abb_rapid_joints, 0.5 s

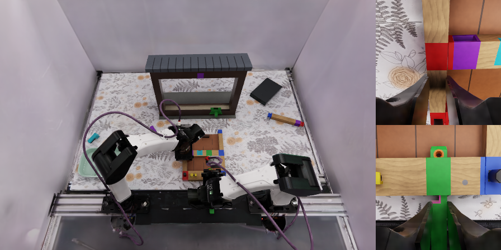R joints 92 93 49 -48 44 93, 86 -53 33, 69 0 -72, -1 -100 0, 18. L joints -53 99 61 -41 -11 -51, 195 58 27, 26 -3 -97, -1 -100 3, 20. Camera -179 23 949, 51 2 -86, 0 -100 -2
T_ROB_R: MoveAbsJ [91.7,93.1,49.4,-47.7,43.9,92.6], vmax, fine, tool0;
T_ROB_R: g_MoveTo 17.7;
T_ROB_L: MoveAbsJ [-53.0,98.9,60.8,-41.0,-11.0,-51.2], vmax, fine, tool0;
T_ROB_L: g_MoveTo 19.9;

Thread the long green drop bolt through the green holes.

T_ROB_R: MoveAbsJ [91.8,93.0,49.6,-48.0,43.4,92.5], vmax, fine, tool0;
T_ROB_R: g_MoveTo 44.1;
T_ROB_L: MoveAbsJ [-52.6,99.3,60.0,-42.2,-11.6,-50.3], vmax, fine, tool0;
T_ROB_L: g_MoveTo 0.0;
